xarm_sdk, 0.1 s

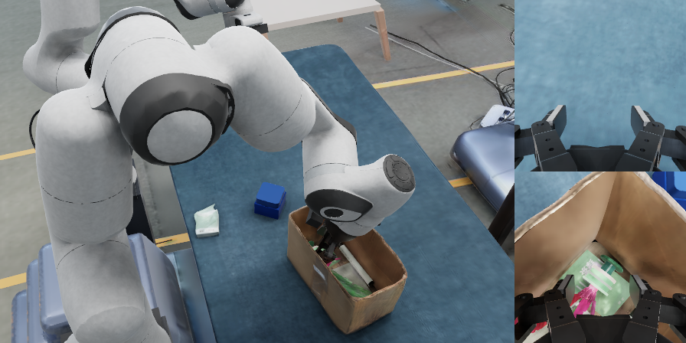R 430 -161 85, -21 30 -93, 58 80 13, 55. L 453 422 108, 4 -50 -87, -98 -18 6, 64. Camera 111 -695 965, 21 65 -73, 95 -31 0
right.set_servo_cartesian([429.7, -161.3, 85.4, 172.3, -19.9, 146.8])
right.set_gripper_position(552)
left.set_servo_cartesian([453.4, 421.8, 108.3, 176.0, -29.7, -77.4])
left.set_gripper_position(645)

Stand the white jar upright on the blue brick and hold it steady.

right.set_servo_cartesian([435.0, -158.9, 63.6, 176.1, -20.9, 143.5])
right.set_gripper_position(551)
left.set_servo_cartesian([453.6, 450.6, 111.6, 178.3, -26.2, -82.6])
left.set_gripper_position(754)
